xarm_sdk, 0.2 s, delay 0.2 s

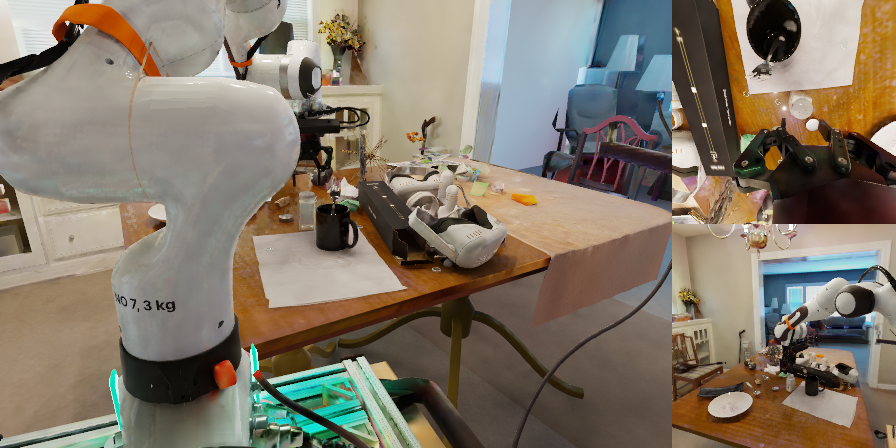R 641 -304 127, 0 -1 -100, 17 98 -1, 61. Camera -403 -35 416, 89 -30 -35, -32 -95 1
arm.set_servo_cartesian([641.2, -303.9, 126.6, -179.6, -0.2, 169.9])
arm.set_gripper_position(593)

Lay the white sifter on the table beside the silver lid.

arm.set_servo_cartesian([621.1, -298.8, 115.5, -180.4, -0.1, 169.8])
arm.set_gripper_position(589)
